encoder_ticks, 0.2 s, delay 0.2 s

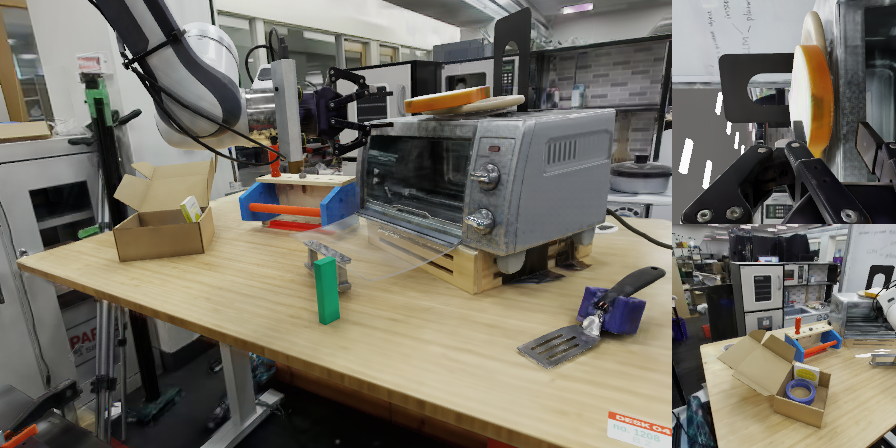R joints 1 7 3 -136 -120 111 58, 621 -153 272, 63 -78 -2, 0 2 -100, 40. Camera -25 -445 296, 81 51 -29, 51 -86 -7
2059,2124,2078,501,686,3308,2708,40

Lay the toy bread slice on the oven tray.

2038,2157,2066,541,641,3319,2713,41
